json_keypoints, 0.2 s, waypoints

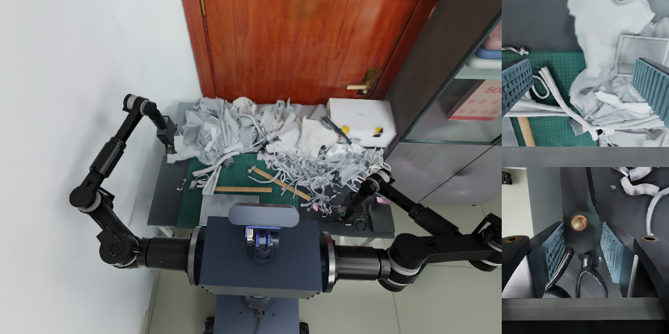R 293 -388 51, 0 0 -100, 100 5 0, 33. L 577 424 211, 21 0 -98, 98 0 21, 82. Camera -172 14 1360, 48 3 -87, 5 -100 -1
{"right": {"points": [293.3, -388.5, 170.7, 266.5, -389.7, 50.7, 319.6, -386.8, 50.6]}, "left": {"points": [551.9, 424.1, 328.3, 627.0, 423.7, 221.7, 527.0, 423.7, 200.3]}}

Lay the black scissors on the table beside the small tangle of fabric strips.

{"right": {"points": [288.8, -395.6, 135.7, 278.6, -396.8, 15.7, 298.6, -395.8, 15.7]}, "left": {"points": [551.3, 423.5, 328.2, 627.7, 423.5, 222.1, 526.2, 423.5, 199.8]}}
